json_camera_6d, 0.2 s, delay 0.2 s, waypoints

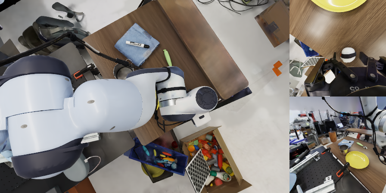R 182 53 882, -1 14 99, 32 -94 13, 71. Camera 906, 0 -14 -99
{"arm": {"position": [0.182, 0.053, 0.882], "rotation": [-0.946, -0.322, 0.038, 0.325, -0.936, 0.133], "gripper": 0.071}}

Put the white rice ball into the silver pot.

{"arm": {"position": [0.184, 0.052, 0.884], "rotation": [-0.945, -0.324, 0.048, 0.328, -0.936, 0.131], "gripper": 0.026}}
